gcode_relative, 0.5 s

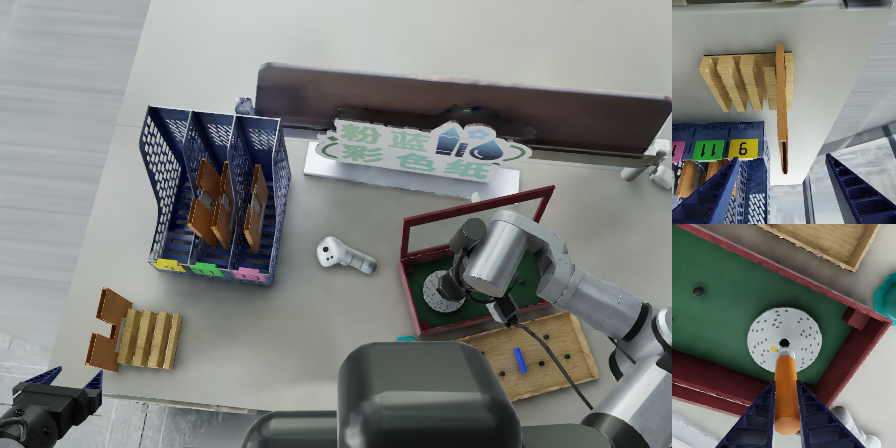R 341 -183 108, 2 1 -100, -61 80 0, 18. L 174 505 180, 54 -6 -84, 12 99 1, 73. Camera 71 49 1255, 33 0 -94, -2 -100 0

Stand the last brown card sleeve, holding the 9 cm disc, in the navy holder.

T1 G91 G1 X1.2 Y0.6 Z-6.1 A0.0 B0.0 C0.0 S0.0
T2 G91 G1 X4.2 Y0.0 Z-7.9 A-0.6 B0.1 C0.0 S31.4
